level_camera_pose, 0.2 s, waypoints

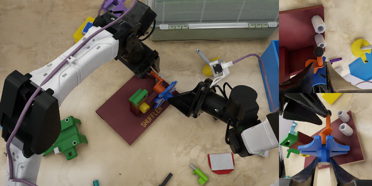R 86 771 297, -81 18 56, 50 71 50, 22. L 24 752 368, 25 96 16, 67 -29 69, 24. Camera 849, -1 93 38, 100 1 0
R521693324419518556550571550022 L506688342525596516567471569024

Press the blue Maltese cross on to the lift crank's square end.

R521693324419518556550571550000 L506689342526595516566471569024
